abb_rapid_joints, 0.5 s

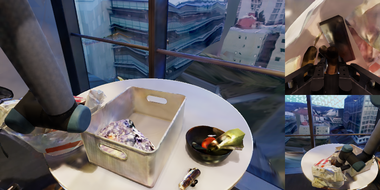R joints -171 -54 128 -185 -86 188, 504 235 63, 33 12 -94, -6 99 11, 23. Camera 70 -285 534, 81 36 -47, 39 -92 -2
MoveAbsJ [-170.8,-53.7,128.2,-184.6,-86.0,187.6], vmax, fine, tool0;
g_MoveTo 23.3;

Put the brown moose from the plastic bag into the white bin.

MoveAbsJ [-177.5,-59.7,126.6,-171.2,-70.1,203.0], vmax, fine, tool0;
g_MoveTo 0.0;
